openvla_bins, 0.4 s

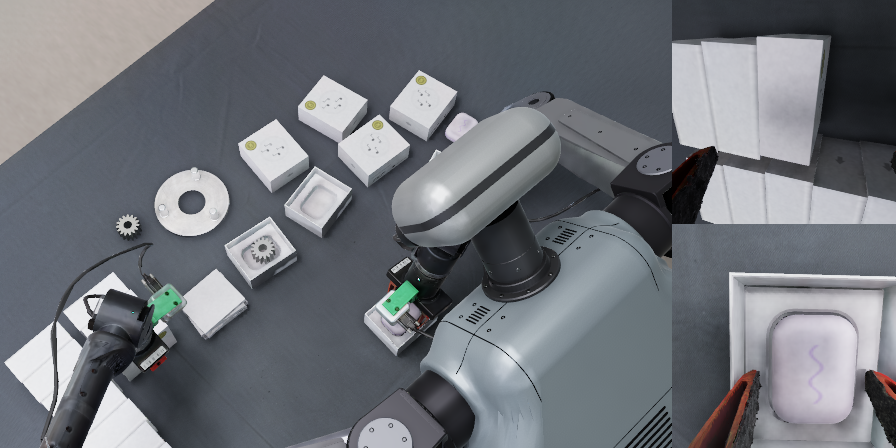R 116 150 1423, -25 60 76, -67 -67 31, 53. L -314 180 1292, -18 25 95, 68 73 -7, 91. Camera 1390, 0 -43 -90

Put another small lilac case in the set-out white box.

128 120 113 128 128 128 144 128 128 128 128 128 128 254
